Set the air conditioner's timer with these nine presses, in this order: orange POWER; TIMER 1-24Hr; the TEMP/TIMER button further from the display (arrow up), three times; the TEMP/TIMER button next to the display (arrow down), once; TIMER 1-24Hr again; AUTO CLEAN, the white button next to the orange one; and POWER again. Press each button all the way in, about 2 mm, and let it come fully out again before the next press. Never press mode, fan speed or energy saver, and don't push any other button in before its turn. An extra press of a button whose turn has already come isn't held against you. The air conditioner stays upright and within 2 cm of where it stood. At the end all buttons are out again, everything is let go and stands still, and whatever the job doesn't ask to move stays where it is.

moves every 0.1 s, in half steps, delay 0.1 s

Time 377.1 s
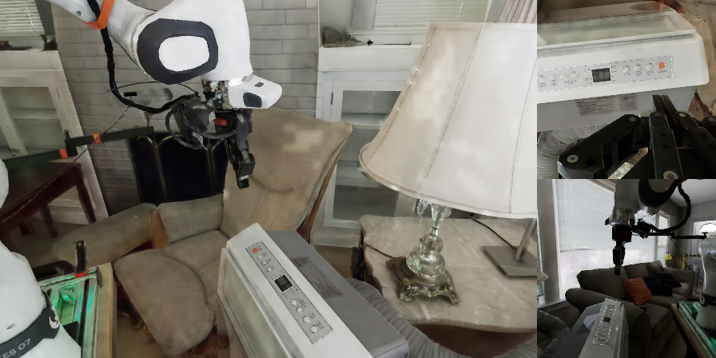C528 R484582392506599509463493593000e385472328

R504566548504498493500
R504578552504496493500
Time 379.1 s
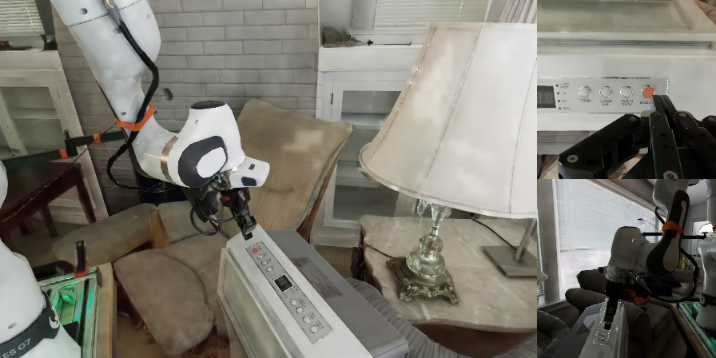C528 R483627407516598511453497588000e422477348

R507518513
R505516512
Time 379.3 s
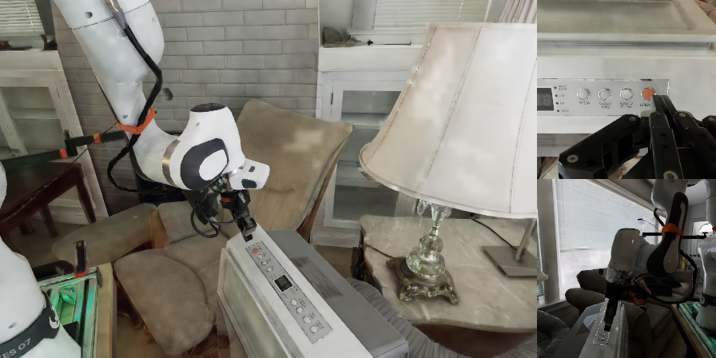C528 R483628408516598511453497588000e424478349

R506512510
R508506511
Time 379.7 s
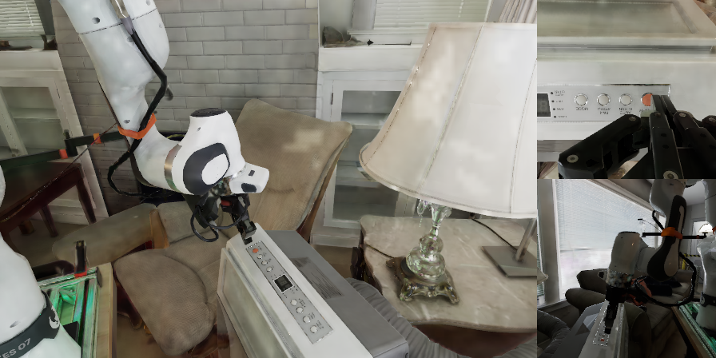C528 R483630408516598511453497588000e425479350

R509498509
R509498509
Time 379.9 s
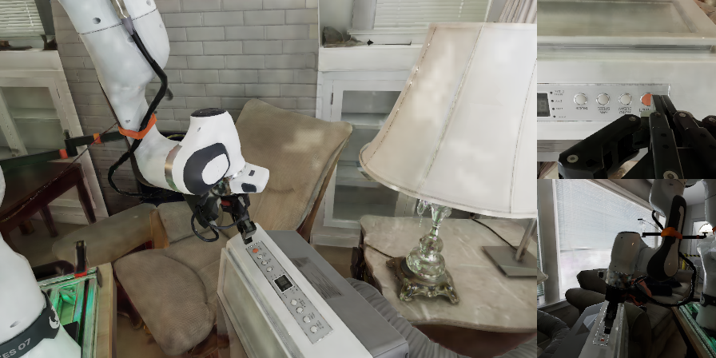C528 R483630408516598511453497588000e425479350

R507498508
R504500505
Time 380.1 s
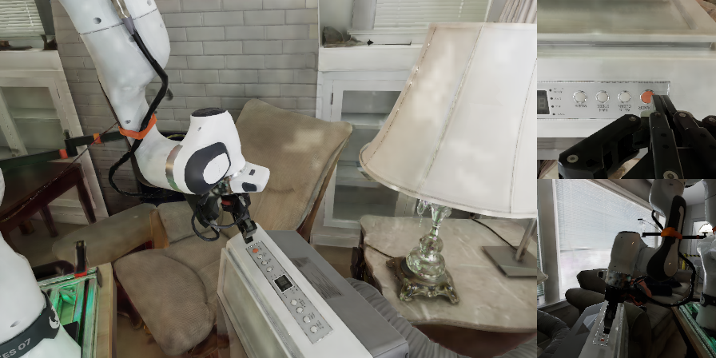C528 R483630408516598512453497588000e425479351

hold
hold
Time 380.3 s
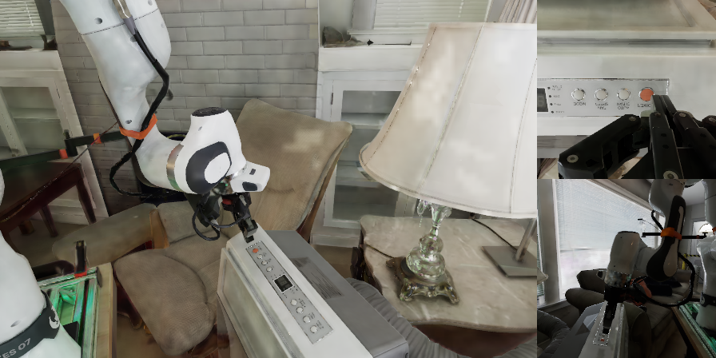C528 R484630409517598512453497588000e426479351

hold
hold
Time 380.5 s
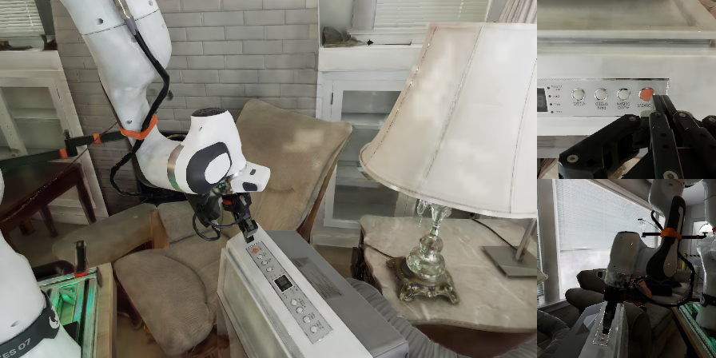C528 R484630409517598512454497589000e426479351

hold
R504510500
R511520501
R515530501
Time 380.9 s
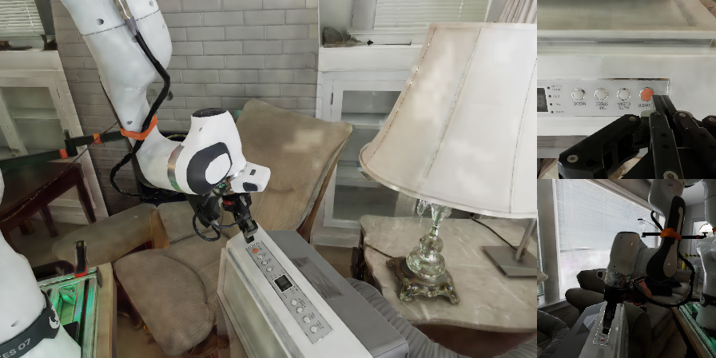C528 R484630409517598512453497588000e426480351

R517536502
R515538506
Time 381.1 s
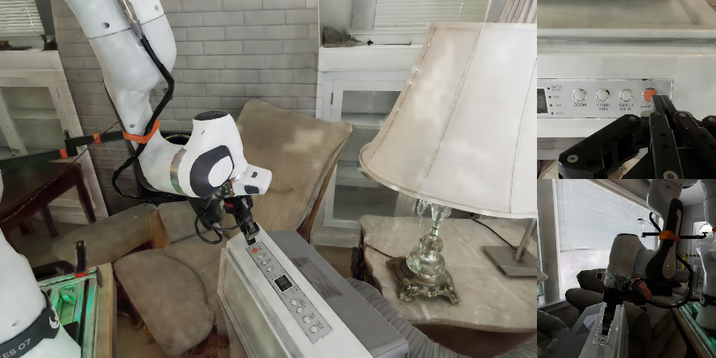C528 R485632409517598512453497588000e428481352

R512538507
R508528507
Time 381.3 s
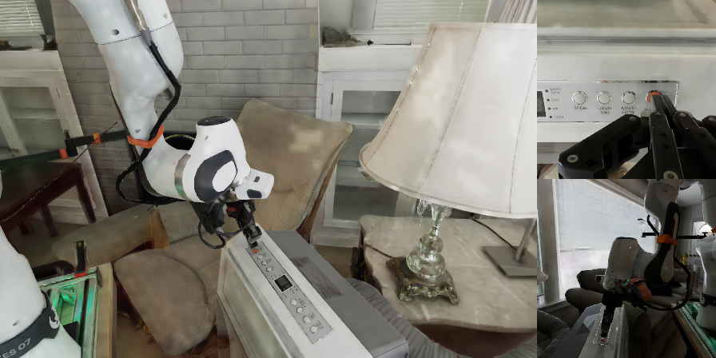C528 R486635409517598512453497588000e430482354

R506522506
R504518505
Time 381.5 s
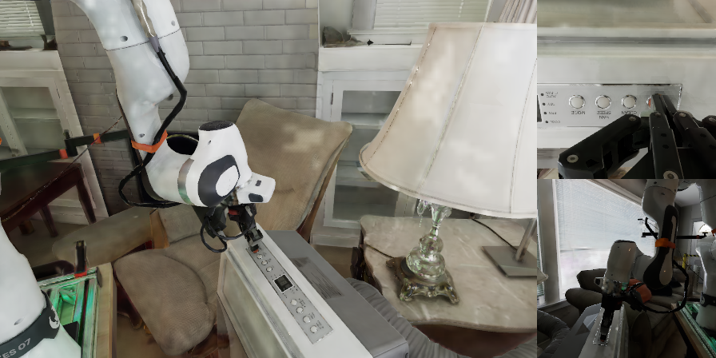C528 R487637409517598512453497588000e432484356

R504514505
R503514504
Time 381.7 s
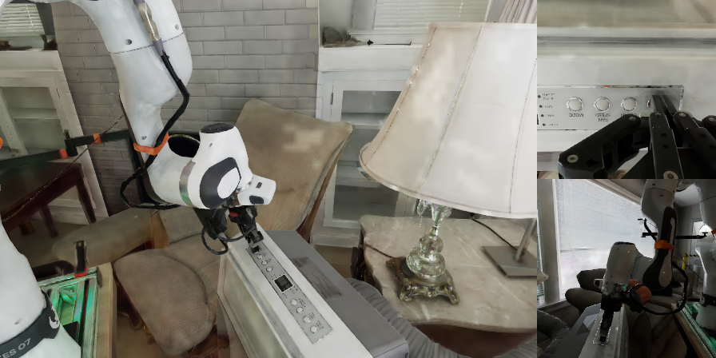C528 R487638409517598512453497588000e433484357

R503514504
R503516504
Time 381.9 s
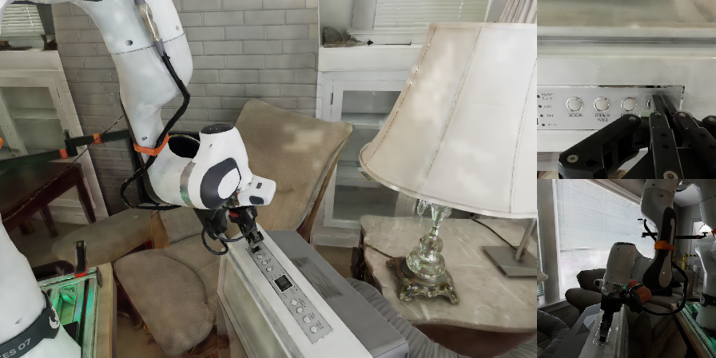C528 R487638409517598512453497588000e433484357

R504520502
R505522503
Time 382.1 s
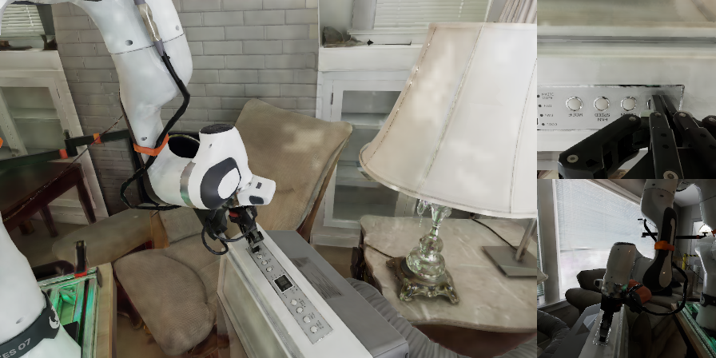C528 R487638409517598512453497588000e433485357

R505526503
R505530503
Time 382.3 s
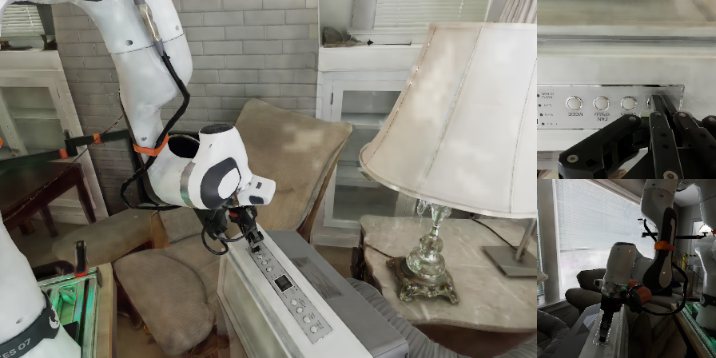C528 R487638409517598512453497588000e432485357

R505532503
R505536503
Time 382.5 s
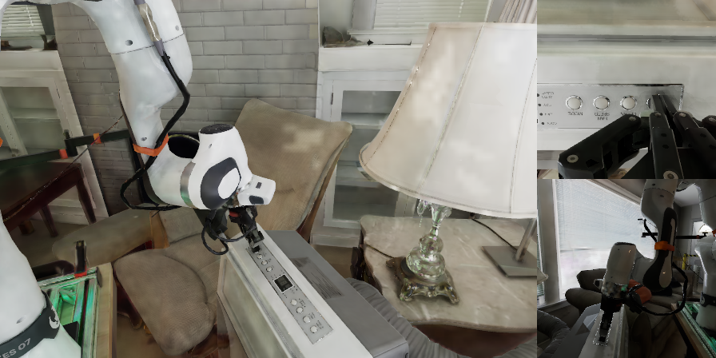C528 R487638410518598512453498588000e432485358

R505536503
R504536502
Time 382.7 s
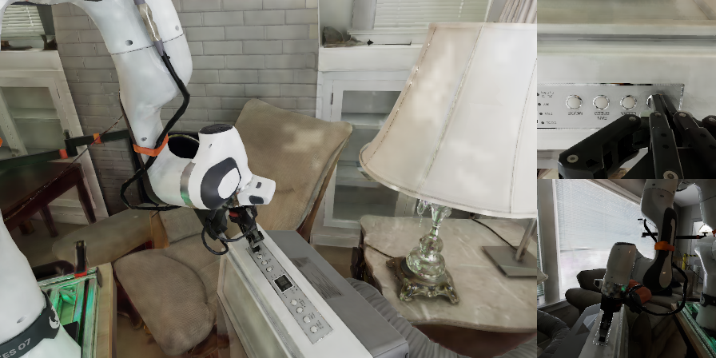C528 R487638410518598512453498588000e432485358

R504536502
R504536502
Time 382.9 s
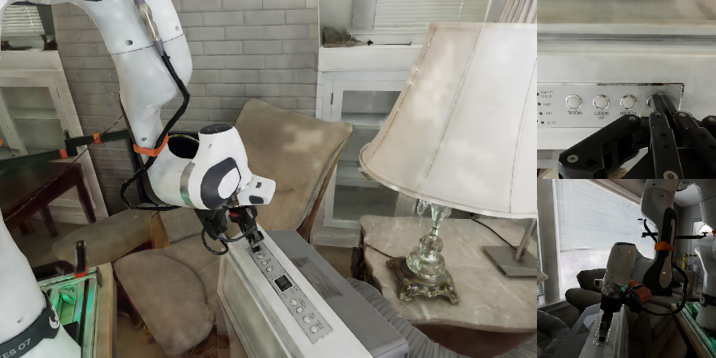C528 R487638410518598512453498588000e432485358

R504536502
R504536502
R504536502
R504536502
R496496498
R489458494
R496448478
R505440453
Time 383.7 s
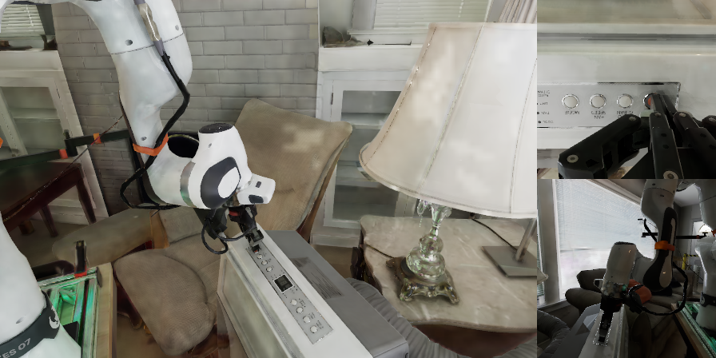C528 R487637411517598513454496588000e432484357

R518450421493500501500
R522462400493500501500
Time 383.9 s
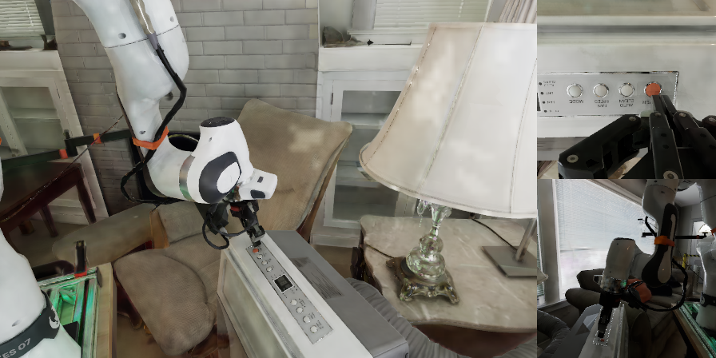C528 R489634409518598513454496589000e431482353

R521474398493498501500
R521482398493498501500
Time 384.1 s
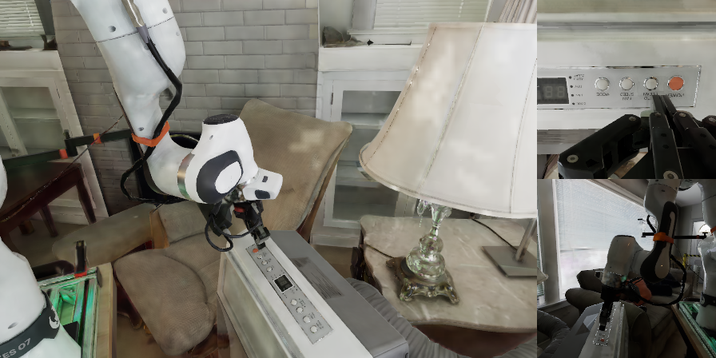C528 R492631403518598512455497589000e430481350

R523486399493498501500
R524488401495498502500
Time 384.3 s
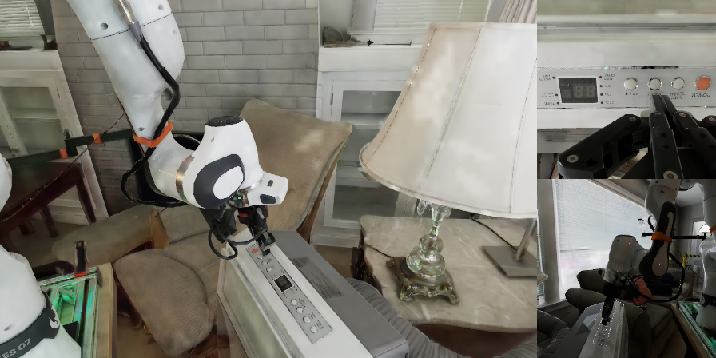C528 R495631396519598511455498589000e430480347

R526492402
R527494403
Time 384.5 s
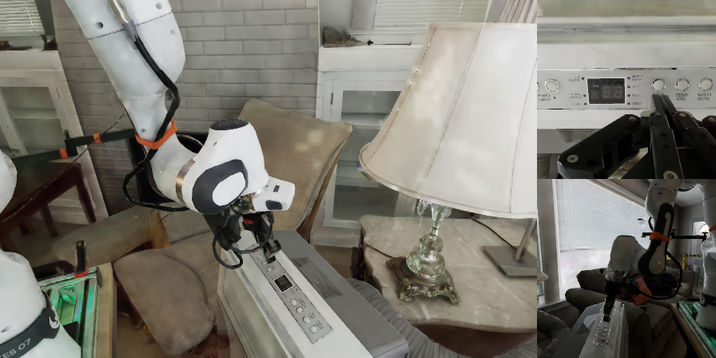C528 R498631389519598510455499590000e431480345

R528496406496496500500
R528500406
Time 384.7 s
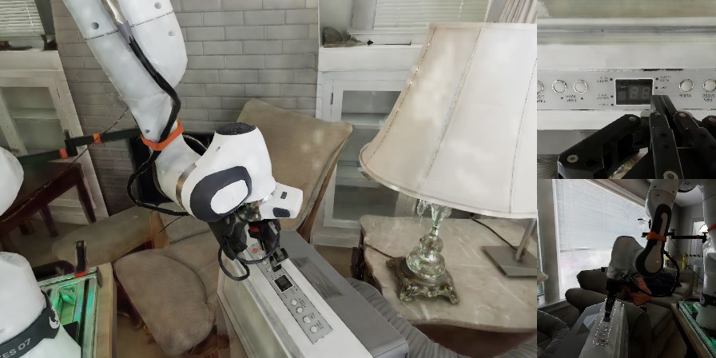C528 R501631383519598509456500590000e431480342

R529504409
R530508411497498501500
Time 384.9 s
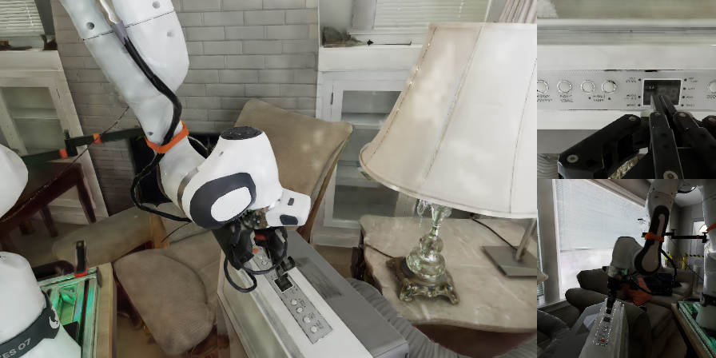C528 R504631376519598508455501589000e432480340

R532516415
R534518425497498501500
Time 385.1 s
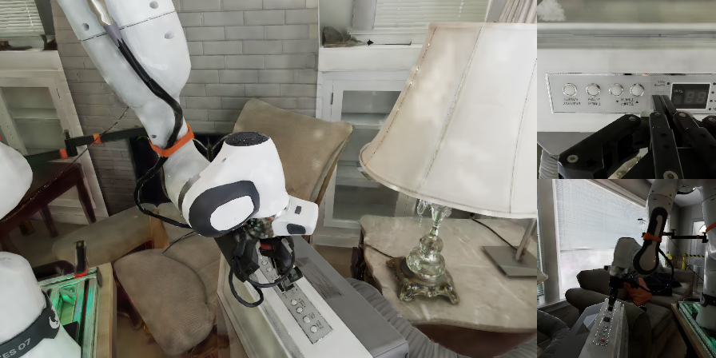C528 R507632369519598507456502590000e433480338

R535518435
R529516454
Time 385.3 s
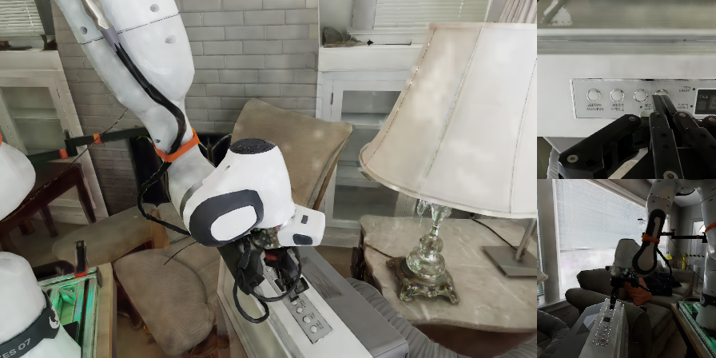C528 R509633363519598506456503590000e435481336

R525516461
R523514467
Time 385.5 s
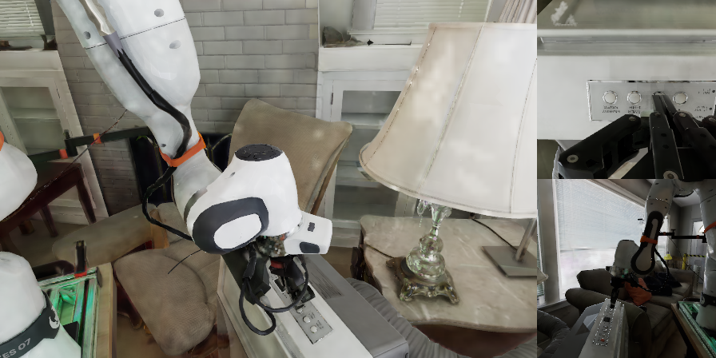C528 R511634360519598506456503590000e437481335

R520514468
R515510476
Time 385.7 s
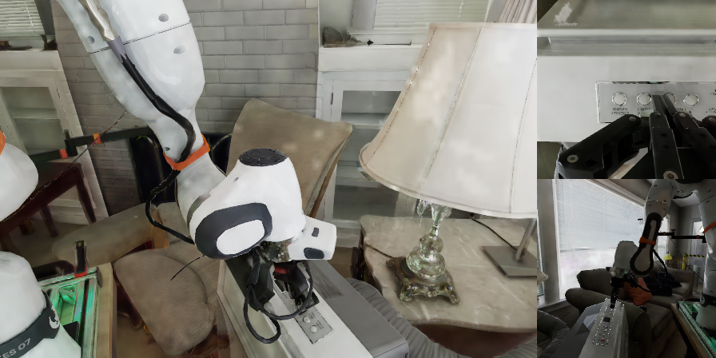C528 R513635358519598506456503590000e438482334

R510508485
R507506492
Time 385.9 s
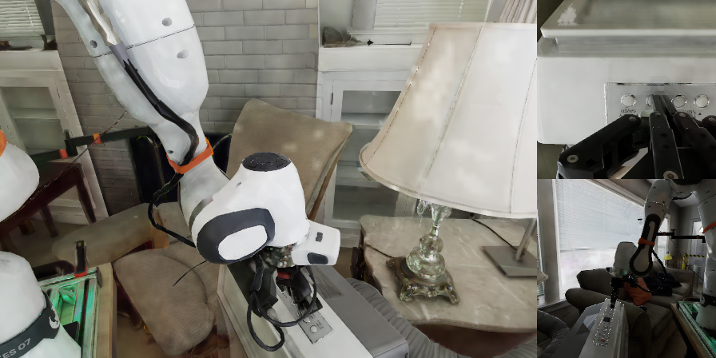C528 R514636356519598506456503590000e439483333

R505506496
R505508496
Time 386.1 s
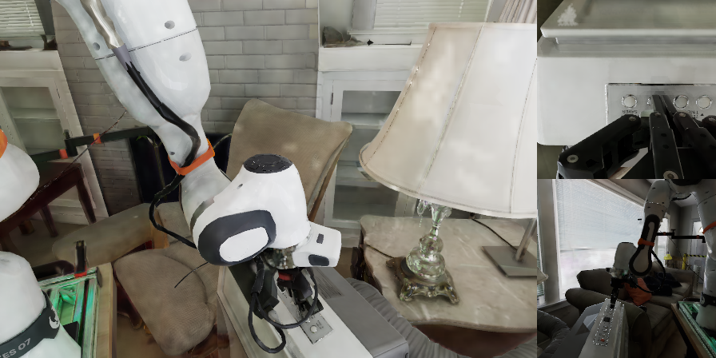C528 R514636356519598506456503590000e440483333

R505508496
R505510496
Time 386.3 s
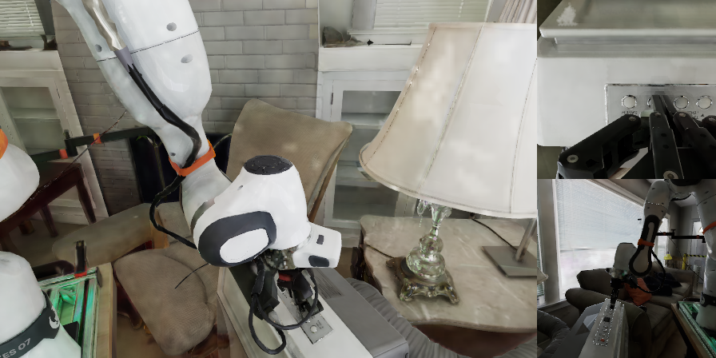C528 R514637356519598506456503590000e440484333

R505510496
R504510497
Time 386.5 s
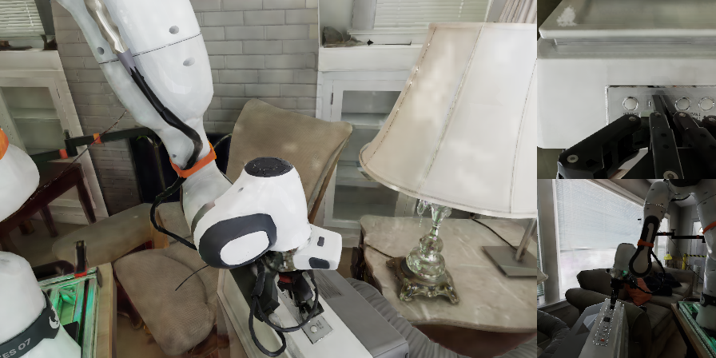C528 R514637356519598506457503590000e441484333

R504510497
R505512498
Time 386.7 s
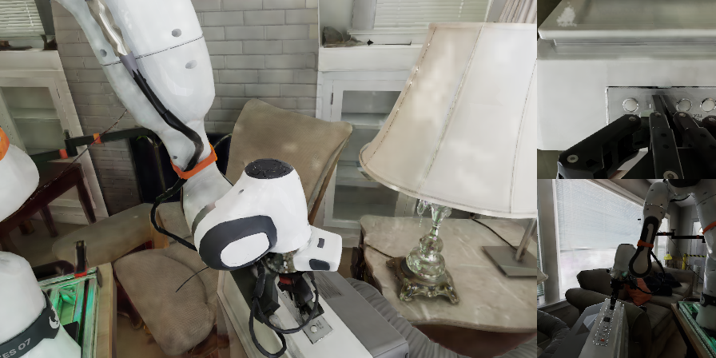C528 R514638356519598506457503590000e442484333

R505512498
R505516498
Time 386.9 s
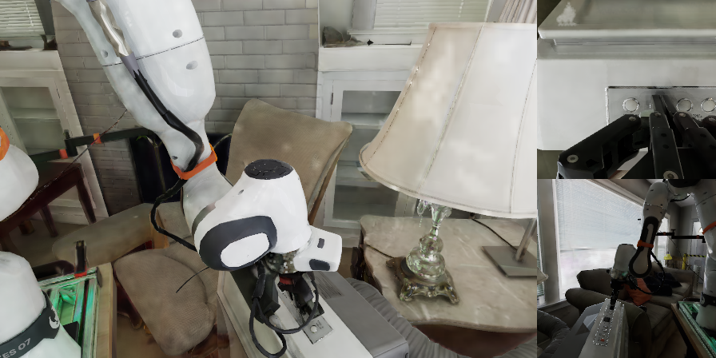C528 R514638356519598506456503590000e442484333

R504516497
R504516497
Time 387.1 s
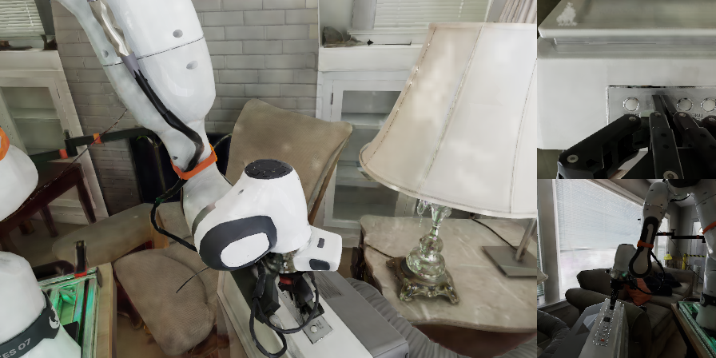C528 R515638356519598506456503590000e442484334

R503516499
R503516499
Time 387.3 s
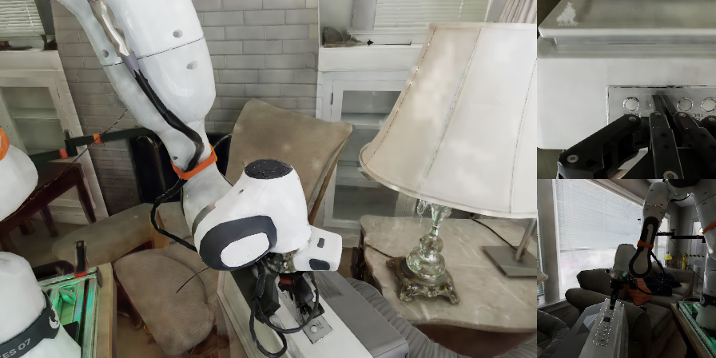C528 R515638356519598506456503590000e442484334

R503516499
R503516499
R503516499
R503516499
R496482495
R490450493
R483448507
R473452517
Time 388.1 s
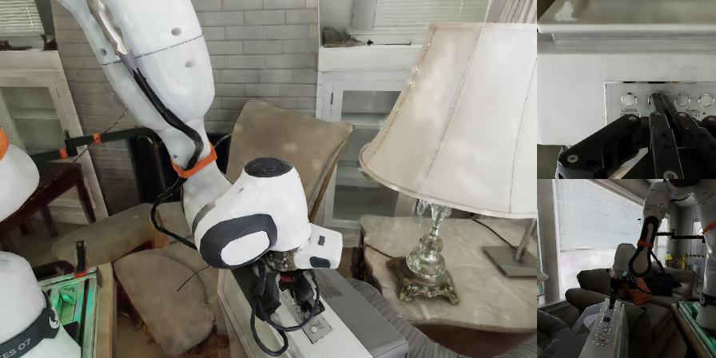C528 R515636357520598507456502590000e441484333

R466468513
R467492511
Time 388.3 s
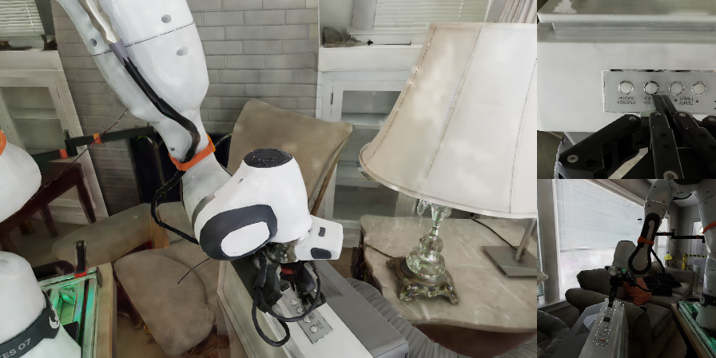C528 R515633358521598507455503589000e438482333

R470508509
R477516508
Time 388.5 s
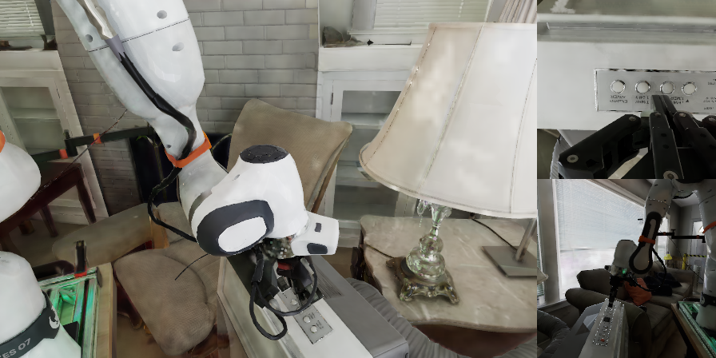C528 R514633360520598507454503589000e437482334

R483516507
R489518503
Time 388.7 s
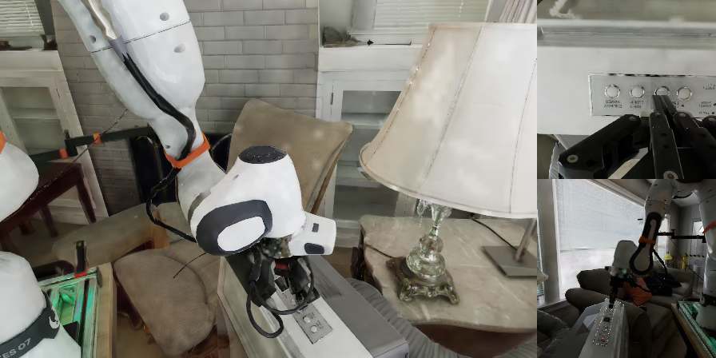C528 R513634361519598507454503589000e438482335

R495518502
R498514499
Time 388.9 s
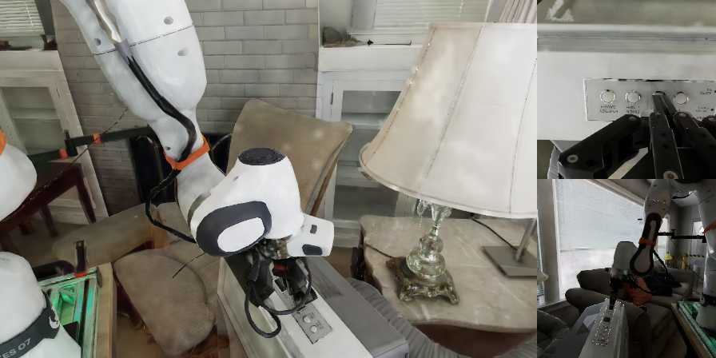C528 R512636361519598506454503589000e439483335

R500512500
R503510499
